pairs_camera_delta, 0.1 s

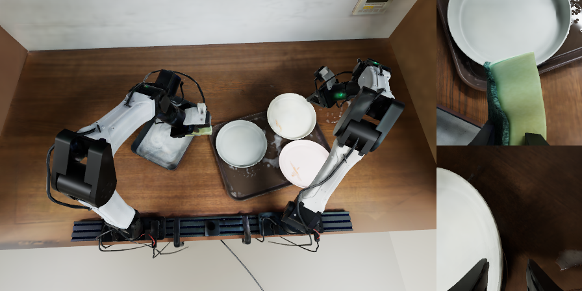R 351 -179 915, -56 2 83, 68 -56 48, 28. L -67 -48 802, 57 33 75, -4 93 -37, 18. Camera 843, -1 -36 -93

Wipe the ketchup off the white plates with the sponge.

R: position x=-7 y=+9 z=+7 rotation rx=-1.6 ry=-0.7 rz=+0.4 grip=+1 | L: position x=+0 y=+0 z=+0 grip=-6
